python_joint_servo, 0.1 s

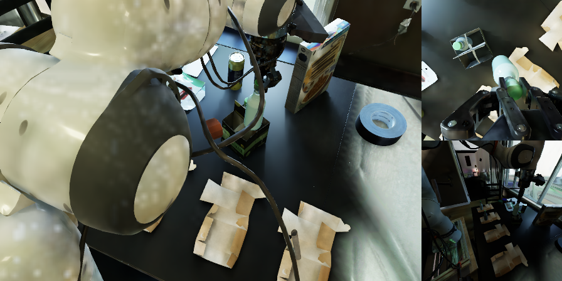R joints 5 10 -20 -107 3 118 -136, 590 -151 371, 2 -2 -100, -86 -51 -1, 26. Camera 0 -175 955, 56 14 -81, 24 -97 0
arm.servo_j([0.085, 0.179, -0.353, -1.863, 0.056, 2.058, -2.369])
arm.gripper.move(0.026)

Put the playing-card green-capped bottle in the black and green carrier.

arm.servo_j([0.037, 0.474, -0.335, -1.476, 0.157, 1.926, -2.468])
arm.gripper.move(0.000)
